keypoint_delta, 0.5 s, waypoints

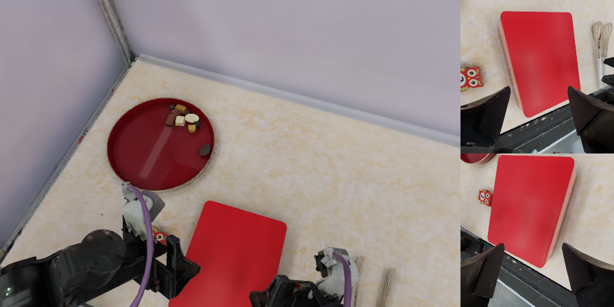R 83 590 17, -31 66 68, 90 44 -2, 89. L -101 582 84, 64 62 45, 76 -46 -45, 88. Camera 750, 0 89 46, 100 0 0

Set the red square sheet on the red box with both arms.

R508497505518504516531496500 L493501505491514514471506508
